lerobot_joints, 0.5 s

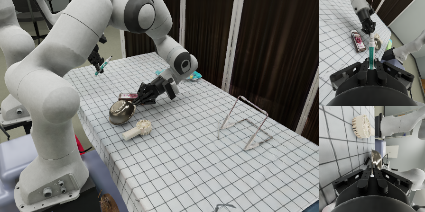R joints 13 48 3 -93 19 78 61, 383 -41 67, -90 9 -42, -42 5 91, 4. L joints 8 -7 12 -158 -51 113 60, 318 198 157, -3 -79 -61, -72 -40 56, 15. Camera -57 -878 653, 47 70 -54, 83 -56 0
{"right_j1.pos": 13.4, "right_j2.pos": 47.7, "right_j3.pos": 3.2, "right_j4.pos": -92.9, "right_j5.pos": 18.7, "right_j6.pos": 78.4, "right_j7.pos": 60.7, "right_grip.pos": 5, "left_j1.pos": 8.4, "left_j2.pos": -7.3, "left_j3.pos": 12.0, "left_j4.pos": -158.2, "left_j5.pos": -51.2, "left_j6.pos": 113.5, "left_j7.pos": 60.1, "left_grip.pos": 17}

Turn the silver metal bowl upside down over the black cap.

{"right_j1.pos": 13.7, "right_j2.pos": 48.9, "right_j3.pos": 2.9, "right_j4.pos": -92.9, "right_j5.pos": 17.8, "right_j6.pos": 83.3, "right_j7.pos": 59.9, "right_grip.pos": 0, "left_j1.pos": 8.4, "left_j2.pos": -7.3, "left_j3.pos": 12.0, "left_j4.pos": -158.2, "left_j5.pos": -51.2, "left_j6.pos": 113.5, "left_j7.pos": 60.1, "left_grip.pos": 0}
